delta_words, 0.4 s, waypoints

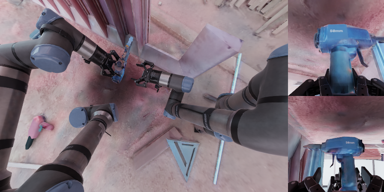R -70 535 204, -90 28 33, -34 3 -94, 87. L -147 515 201, 52 82 -21, 39 -1 92, 50. Camera 740, -2 99 11, 100 2 0

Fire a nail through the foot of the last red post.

R left 1 down 2 near 2 tipnear 2 cw 1 tipleft 2 open 1 L right 11 up 5 away 3 tipright 1 close 40
